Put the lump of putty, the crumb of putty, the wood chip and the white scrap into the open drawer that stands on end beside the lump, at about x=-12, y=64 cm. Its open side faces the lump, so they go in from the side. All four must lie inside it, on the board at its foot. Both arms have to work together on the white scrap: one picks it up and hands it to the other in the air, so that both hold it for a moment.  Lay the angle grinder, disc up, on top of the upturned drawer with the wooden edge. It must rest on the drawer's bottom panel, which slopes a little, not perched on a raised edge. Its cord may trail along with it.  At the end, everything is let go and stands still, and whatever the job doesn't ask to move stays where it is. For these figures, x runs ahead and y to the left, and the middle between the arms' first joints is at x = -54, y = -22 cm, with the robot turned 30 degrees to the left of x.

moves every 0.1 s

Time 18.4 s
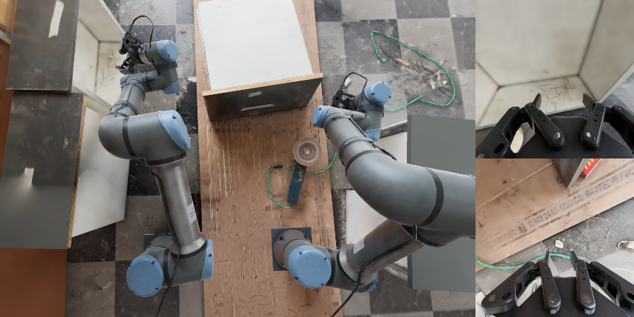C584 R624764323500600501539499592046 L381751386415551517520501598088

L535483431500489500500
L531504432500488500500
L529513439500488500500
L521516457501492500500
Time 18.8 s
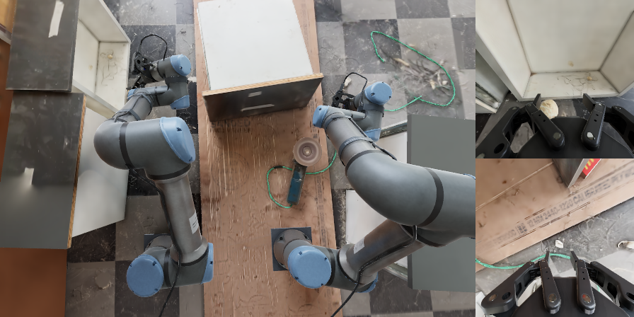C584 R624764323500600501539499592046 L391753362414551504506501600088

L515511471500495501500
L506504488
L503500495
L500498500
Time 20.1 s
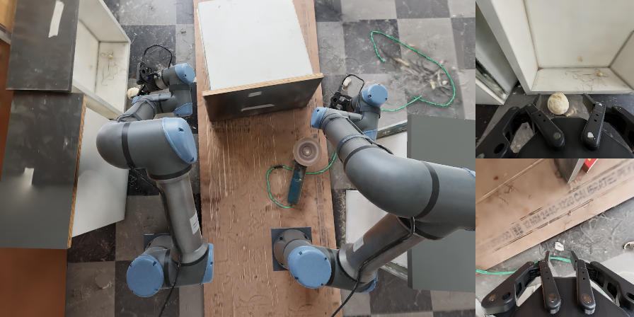C584 R624770323500600501541499591046 L391760357413550502503501600088

R500524500 L483538496
R500517500 L485536496
R500508501 L489527498
R500503501 L492522498
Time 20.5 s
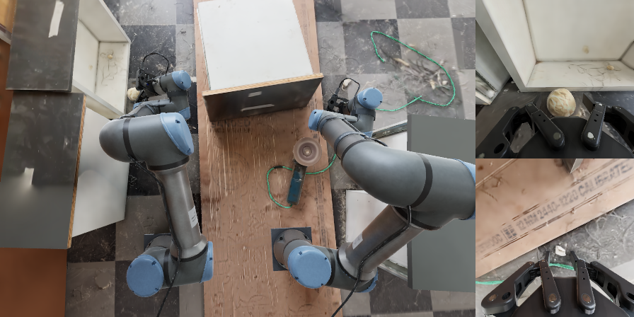C584 R624776323500600501542500591046 L386770356413550502502501600088

L496512499
L498507499
L500502500
L500503499
L500502499
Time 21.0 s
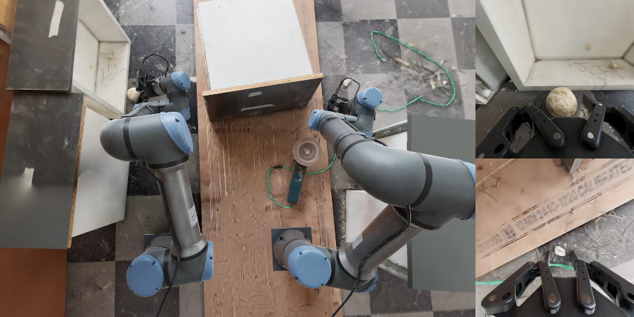C584 R624776323500600501542499591046 L386772356413550502503501600088

hold
hold
hold
R500500500500500500460 L500501500500500500460
R500499500500500500460 L500500500500500500460
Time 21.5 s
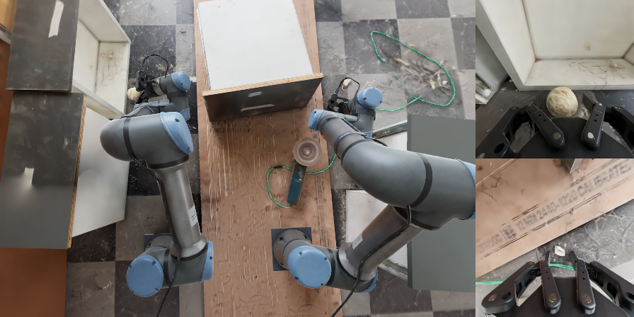C584 R624776323500600501542499591038 L386773356413550502503501600079

R500499500500500500460 L500500500500500500460
R500499500500500500470 L500499500501500500460
R500499500500500500478 L500499500501500500460
R500499500500500500478 L500499500500500500460
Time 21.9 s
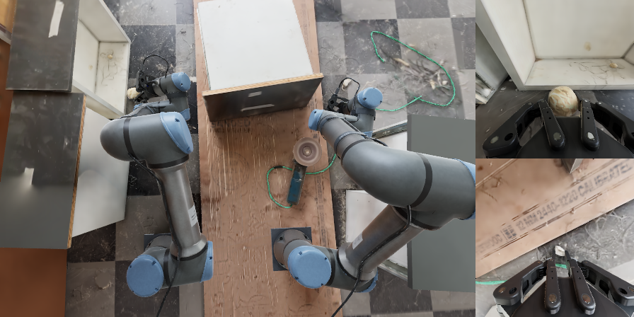C584 R624776323500600500542500591021 L386773356414550502503501600054

R500499500500500500478 L500499501500500500460
L500499501500500500460
hold
hold
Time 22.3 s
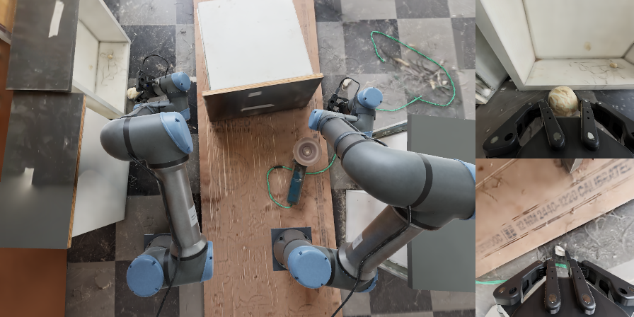C584 R624776323500600500542500591021 L386773356414550502503501600054

hold
R500492500 L500492500
R500484500 L500485500
R494465496500500502490 L495475500
R487453492501501503490 L490471501500499501490
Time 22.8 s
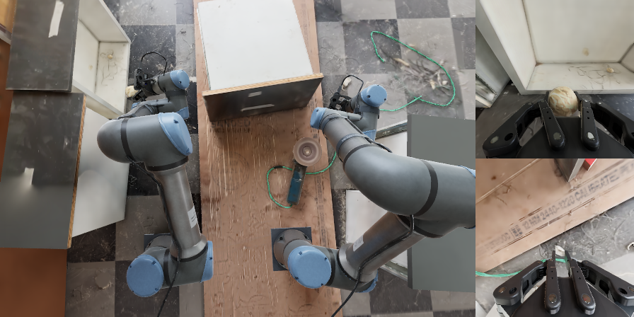C584 R623768322499600501542500591021 L385767356413550502502500600054

R470447482502503507490 L473477503500499503490
R459450475503504510490 L460487504499498505490
R452455471503504513490 L445496506499498506490
R454458472503504512490 L442500505499497506490
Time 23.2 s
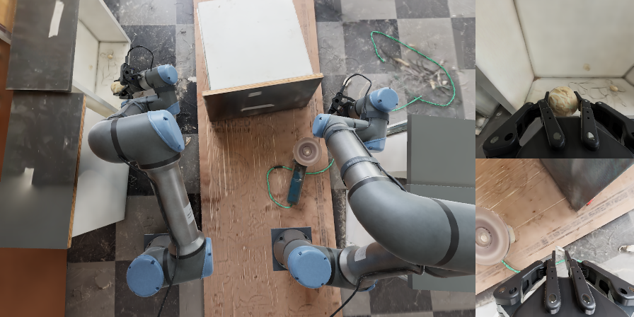C584 R608749314486599505546502589021 L370761358411545500500501600054

R466471479502503509490 L453505504500498505490
R477480485502502506490 L468509502500499504490
R490493494 L487514501
R495497497 L494515500
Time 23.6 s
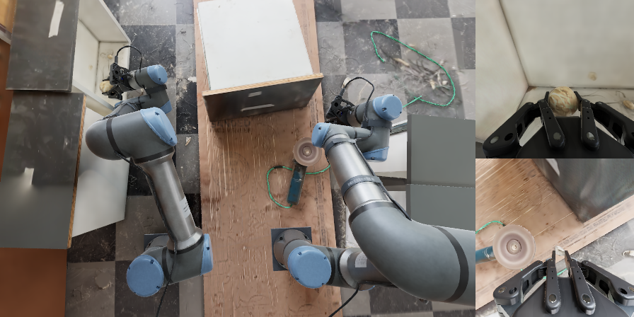C584 R600742309480598507548503588021 L359764360409541499499500600054

L500511499
L500506499
L500502499
L500502499
L500502499
hold
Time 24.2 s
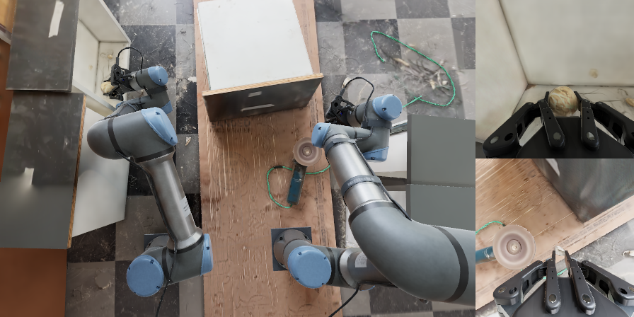C584 R600742309480598507548503588021 L359766360409541499499500600054

hold
hold
hold
R494498499 L500500500500500500522
R488495499500501502490 L500500500500500500522
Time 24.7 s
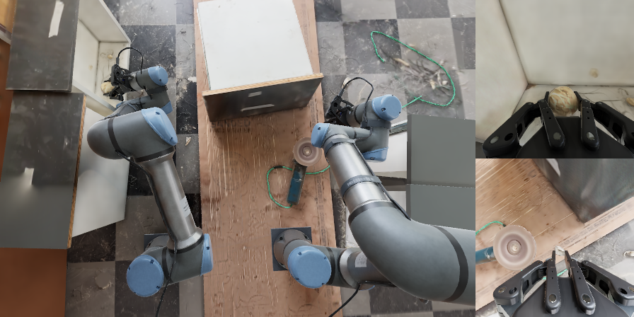C584 R599742309479598507548504588021 L359766359409541499499500600057

R471488497501502505490 L506495500500500500522
R459483495502503507490 L512491500500500500516
R443477493503503509490 L528476500499499499500
R438474493503504510490 L539464500499499498500
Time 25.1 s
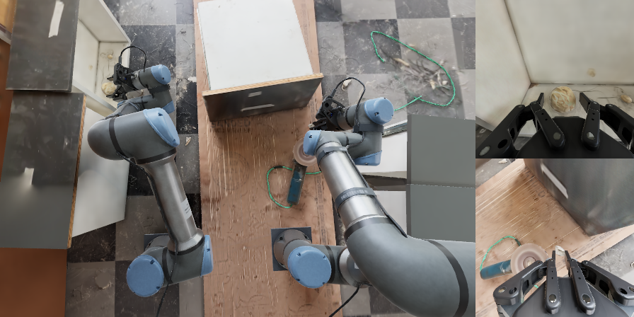C584 R583736307471595510551506586021 L365762359409542498498502600076

R433473493504504511490 L550451497497497493500
R434474492504504511490 L552447494496495490500
R433475492504504511490 L554442489493492485500
R433475492503504512490 L553442487492491482500
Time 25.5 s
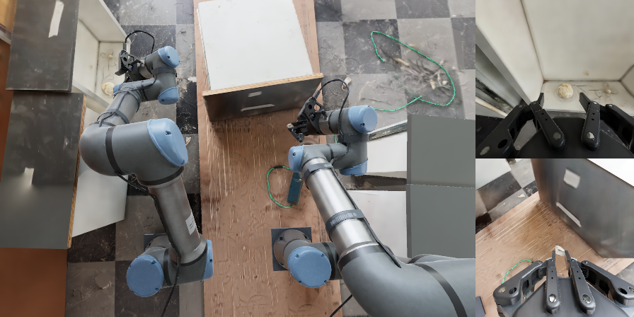C584 R558727305458589517554510584021 L383743356416553488492510599076

R432476492503504512490 L552441485491490480500
R432477492503504512490 L552441486491490480500
R432478491503505511490 L552443483491489480500
R432479491503505511490 L553444481492488480500
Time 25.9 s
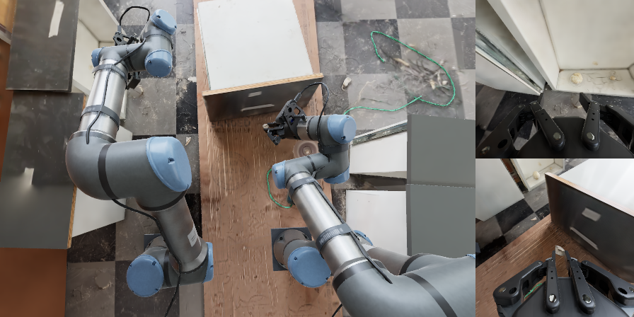C584 R533719302447582523557515581021 L402723349435570469483526595076

R432480491503504511490 L555448475493484481500
R431481492504504512490 L556450471494482482500
R431482492504504512490 L557456464496477484500
R431484491503505512490 L557459461497475484500
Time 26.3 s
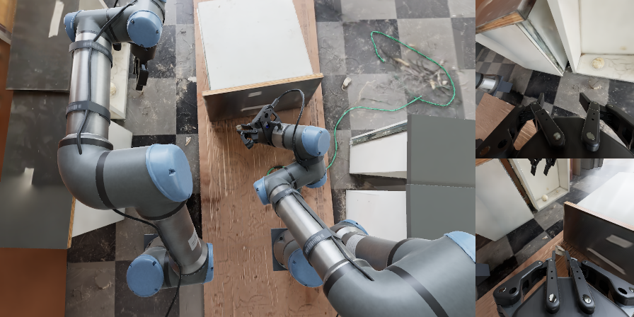C584 R508712299436571530558519579021 L422706338462578451468539586076

R431485492503504511490 L557466455499471486500
R431486492503504511490 L555470453500469487500
R431487492503504511490 L554477447501465490500
R431487491503505512490 L553481446501463491500
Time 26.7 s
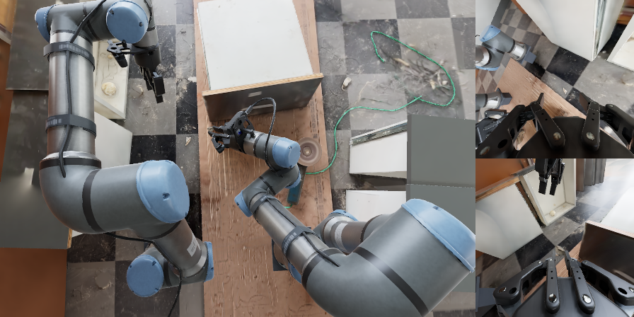C584 R482707296429560536559525577021 L442696320497581442443546568076

R437489492503504511490 L548485447501465493500
R443490493503504510490 L543487453501468494500
R461493496502503506490 L531491466501477496500
R473495498501502504490 L521494477501484497500
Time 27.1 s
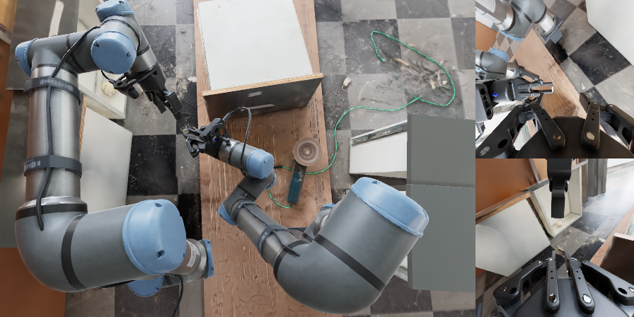C584 R464704294424551541560529575021 L456692304523581446425550543076

R489498500 L509497491501494499500
R495499501 L504498496
hold
hold
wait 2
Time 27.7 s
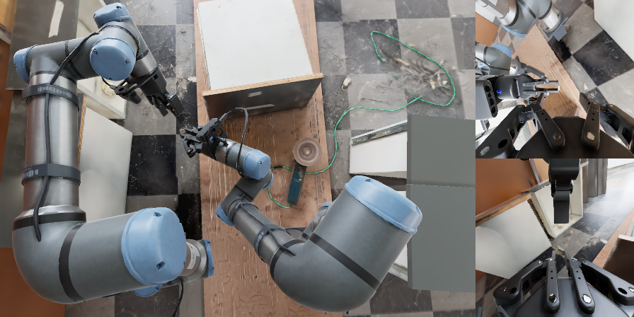C584 R462704294424550541560529575021 L457692302526581448424551541076

L503505496500500500460
L506511491500500500460
L509519486500500500460
L510522485500500500463
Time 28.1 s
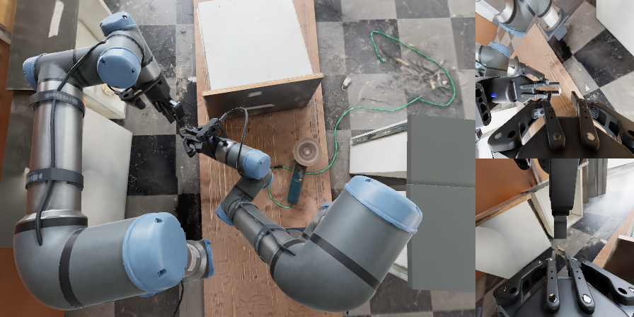C584 R462704294424550541560529575021 L459697299526581448424550541040

L508519487500499500478
L506514491500499500487
L503506495
L502502498
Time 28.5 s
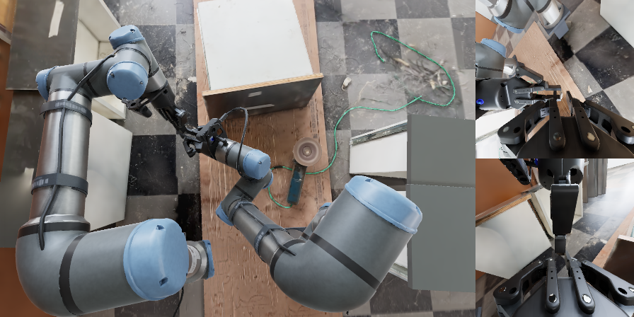C584 R462704294424550541560529575021 L461701296526581448424550541023

hold
hold
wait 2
L500500500500500500478
L500500500500500500478
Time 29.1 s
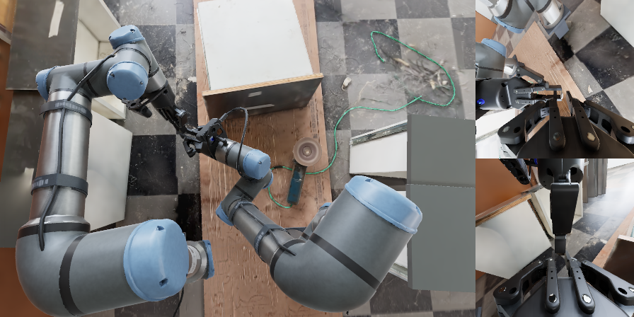C584 R462704294424550541560529575021 L461701295526581448424550541014

L500500500500500500478
L500500500500500500494
hold
hold
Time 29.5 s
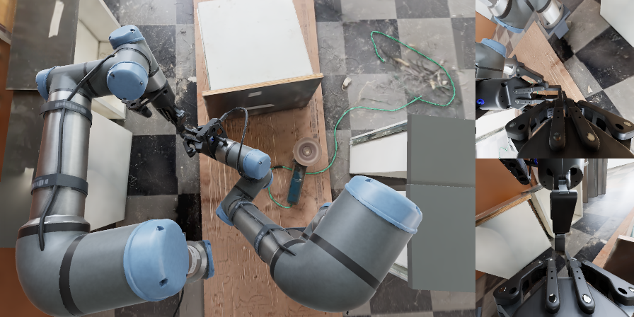C584 R462704294424550541560529575021 L461701296526581448424550541003

R500500499500500500540
R500500500500500500540
R506496497500500500540 L497494504
R512493494500500500540 L494489510501501501498
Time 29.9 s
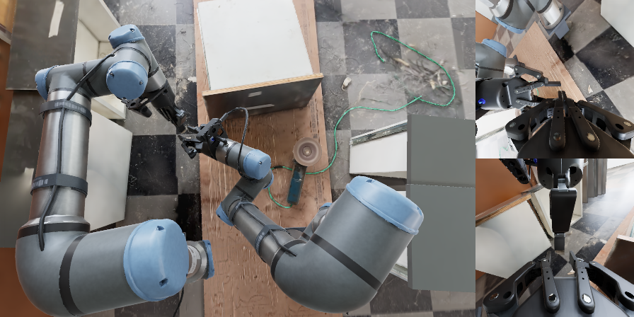C584 R463703294424550541560529575049 L461700296526581448424550541003

R528489487499502499540 L484489518501505504498
R540489482497504498532 L476495522502508507498
R556497480493510495520 L460509530503515513498
R563507481490513492507 L449519535505519517498
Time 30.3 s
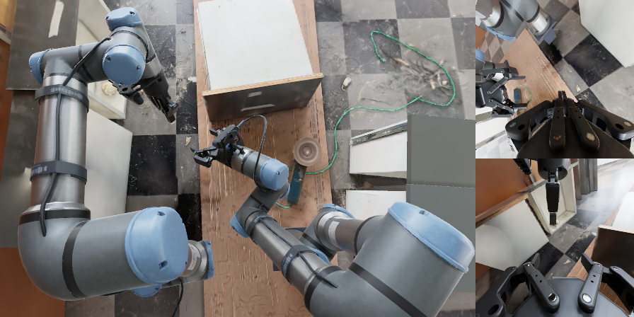C584 R478701288430556544567531568087 L451699305510585448424540552003

R569516481487517490500 L440528542506523521498
R570518481487517490500 L438528543507524522498
R571520481486518490500 L438530545506524522498
R572521481486518489500 L439531545506524521498
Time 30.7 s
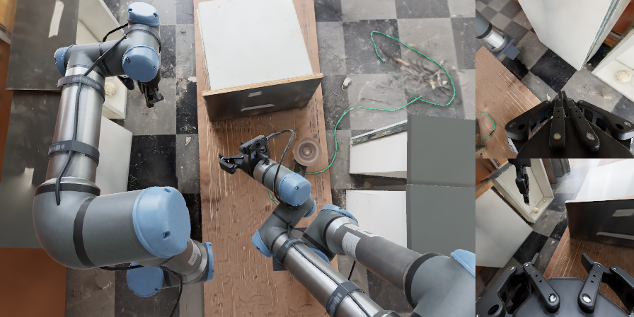C584 R504708280448572546583531546087 L429709321472587459436515576003

R571523481486519489500 L441535547505522519498
R571524481487518490500 L444536547505521518498
R570526481487518490500 L447538548504518517498
R570527480487518490500 L448540549504517516498
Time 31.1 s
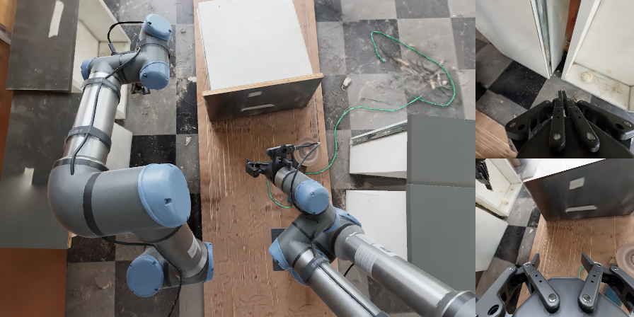C584 R530717273469585542595525520087 L409722339444579476457497590003

R568528481487518489500 L451542550504516515498
R568530481487517490500 L453544550504515514498
R568531481487517490500 L455545550503514513498
R568532480487517490500 L455545551503513513498
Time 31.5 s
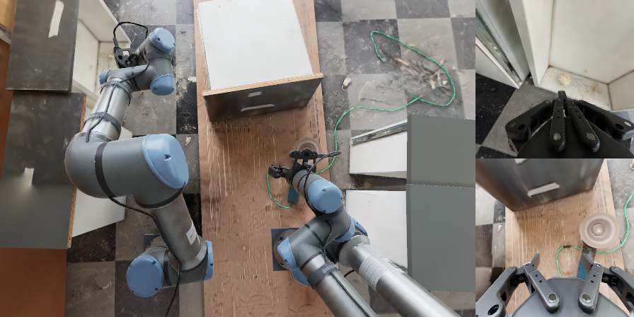C584 R555728266489594532599513495087 L392737358428569492476486596003

R564531481487516490500 L455544550503513512498
R560531483488515491500 L456543548503513512498
R544534489491511493500 L456543535502510509498
R531537496494508495500 L456543523501506506498
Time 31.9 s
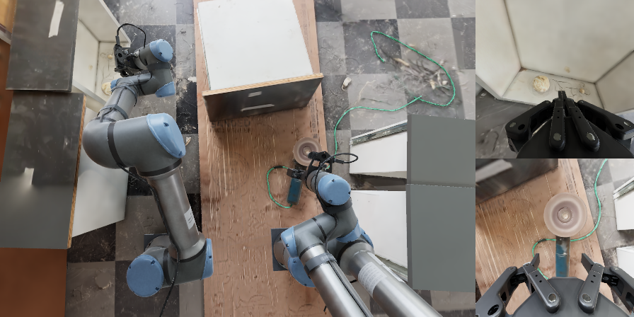C584 R574739260503598519597501477087 L377752374419559506493480598003

R515534500497504498500 L460540510501502502498
R508526501 L466536505
R502513501 L478528501
R501506500 L486521500
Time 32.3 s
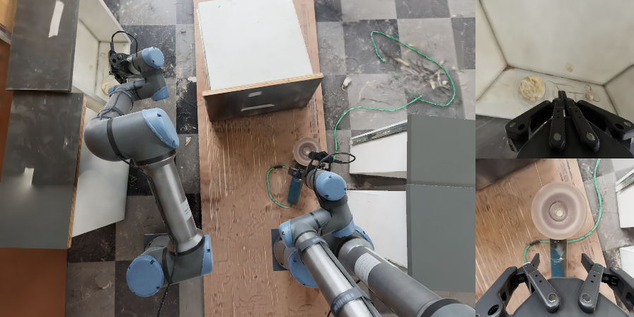C584 R577748261505598517597500474087 L366764377419558508494479598003

L495511500
L497506499
L499502499
L499502499
L499502499
L499502499
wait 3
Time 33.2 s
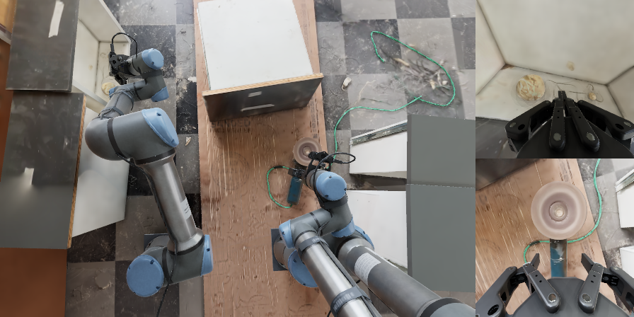C584 R577748261505598517597500475087 L365766377419558508494479598003

hold
R500507501 L500500500499500500540
R501514503 L500500500499500500540
R502528505 L504494500500500500539
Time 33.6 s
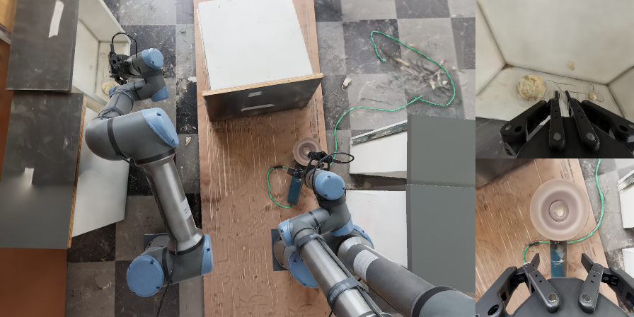C584 R577751261505598517597500475087 L365766377419558507494480598022

R503536507 L509489500500500500526
R503541506 L523475497501499500513
R502538506 L533465494500499499500
R502529504 L542463484501496495500
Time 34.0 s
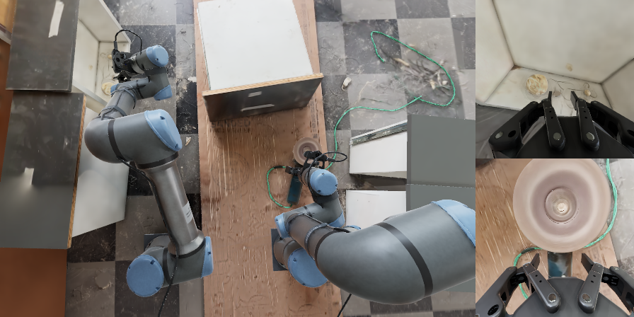C584 R578765264505598517597500475087 L374758374420559506492480598042

R501521503 L543468475501493492500
R501510502 L547478461503487486500
R500504502 L548485452504484483500
L550493445505481480500
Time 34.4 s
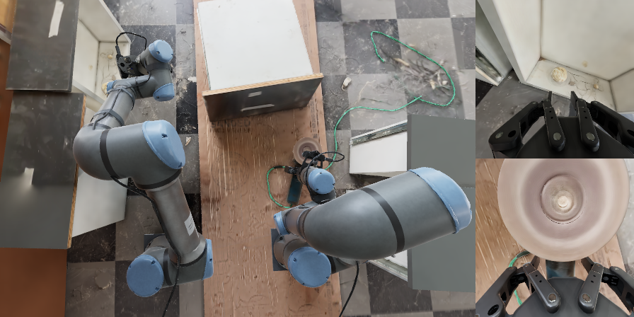C584 R578769264505598517597500475087 L390751359431572496473480594042

L551496445506480481500
L553501446508477482500
L555505448510475482500
L556510450511472483500
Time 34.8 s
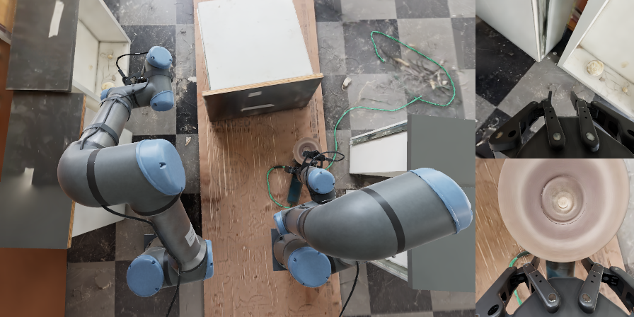C584 R578769264505598517597500475087 L409753339453587486442481579042

L557512452512471484500
L557514454513470485500
L558514454514470485500
L558514454513470485500
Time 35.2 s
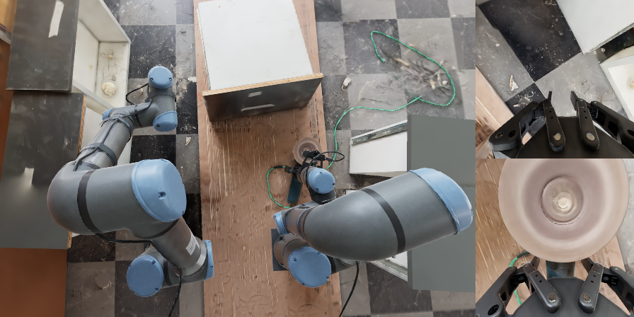C584 R578768265505598517597500475087 L429759321477596488414485549042

L557514454513470485500
L552513459512472486500
L548512462511474487500
L534507474508482491500
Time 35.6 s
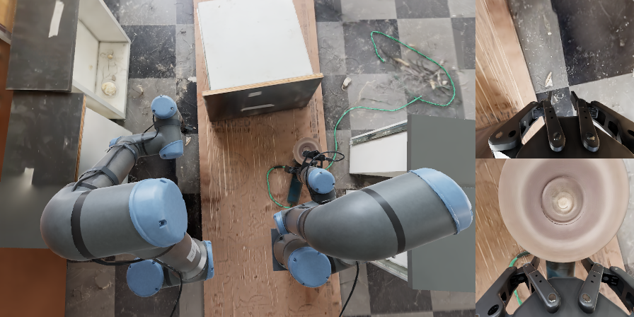C584 R578768265505598517597500475087 L448764306497600497401497515042

L524504482505488494500
L510501494502495498500
L505500498
hold
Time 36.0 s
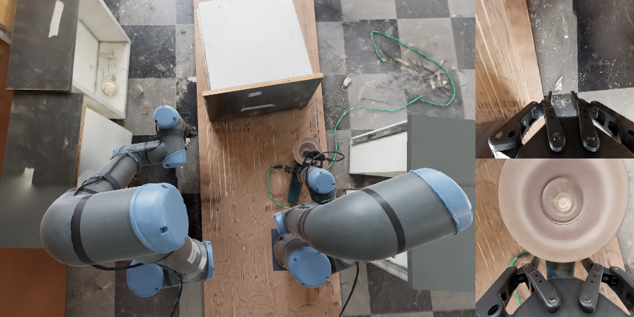C584 R578768265505598517597500475087 L452765303500600500400500507042

hold
hold
R500500499500500500460 L501507500500501500500
R500500500500500500460 L502515500
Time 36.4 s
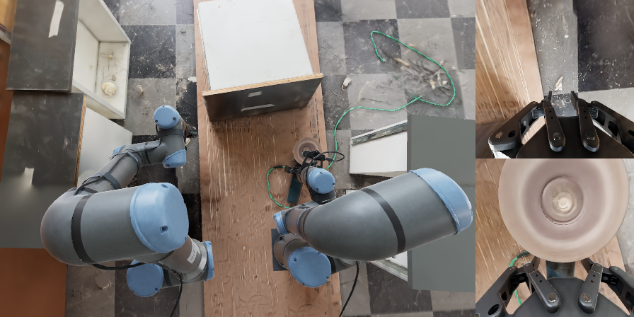C584 R578768264505598517597500475078 L452766303500600500400500508042

R500500500500500500460 L503526499500502500500
R500500500500500500460 L504530498500502500500
R501500499500500500460 L502526498
R501500499500500500460 L501519499
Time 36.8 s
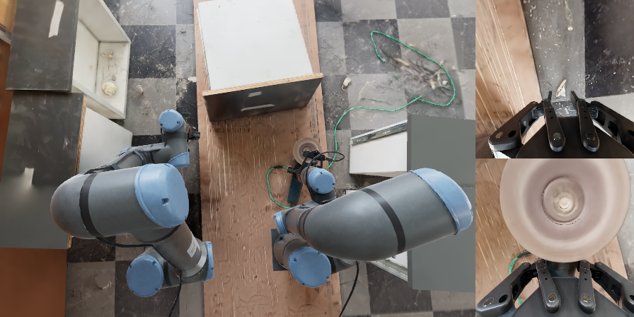C584 R578768264505598517597500475057 L453775303500600500400500510042

R500500500500500500460 L500509499
L500504499
hold
hold
hold
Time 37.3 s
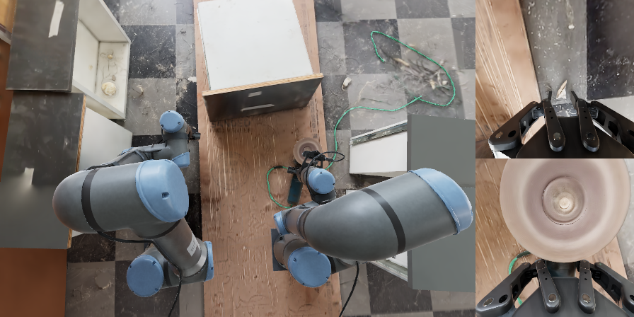C584 R578768264505598517597500474057 L453777303500600500400500510042

R500493500 L500500500500500500460
R500486500 L500500500500500500460
R499466504501499500490 L500500500500500500460
R498453506500498500490 L500500500500500500475
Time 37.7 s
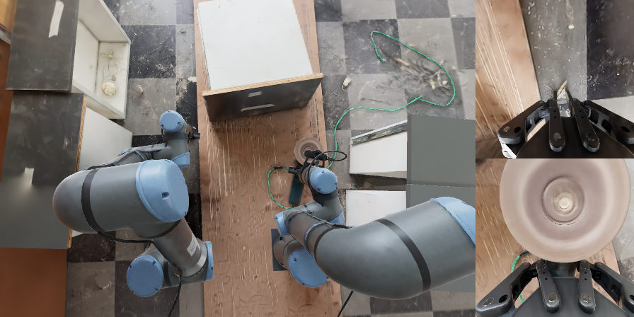C584 R578761264505599516597499475057 L453777303500600500400500510022

R495438517501495500490 L500500500500500500479
R493435524501493500490 L500500500500500500479
R492431532501492500490 L500500500500500500479
R491432532501491500490
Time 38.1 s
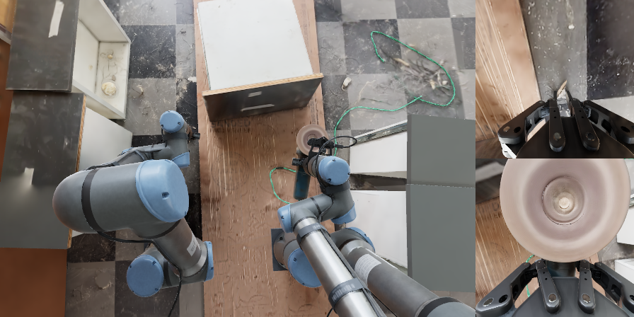C584 R576738273504599517599499484057 L453777303500600500400500510022

R491432533501491500490
R491432533501491500490
R492436531500492501490
R492442528500492501490
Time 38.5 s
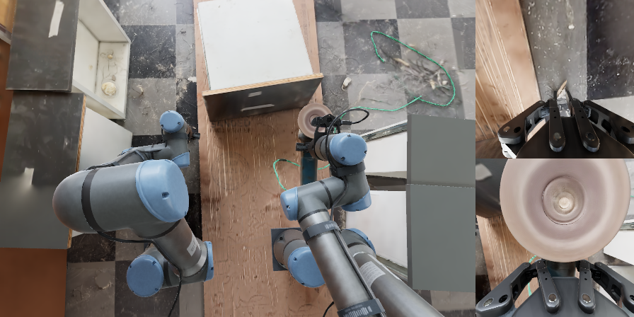C584 R573714284501599517600499495057 L453777303500600500400500510022

R495459519500494500490
R496472514501496500490
R499488506
R499493504
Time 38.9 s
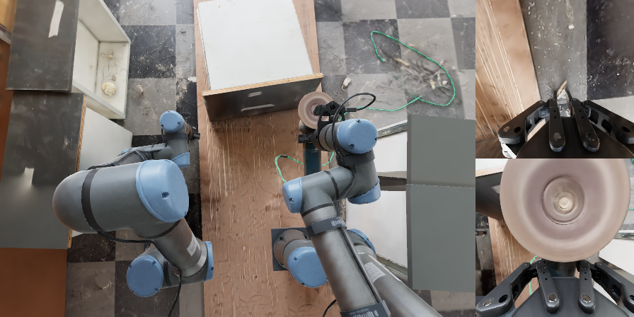C584 R572705289500598517600500500057 L453777303500600500400500510022

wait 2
R500498501
R500498501
R500498501
hold
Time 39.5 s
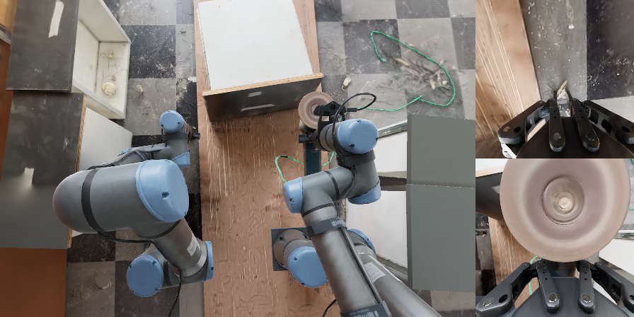C584 R572705289500598517600500500057 L453777303500600500400500510022

hold
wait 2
R498497508 L500492500
R495495514500499500490 L500484501
R489489533500497500490 L495472506499504501490
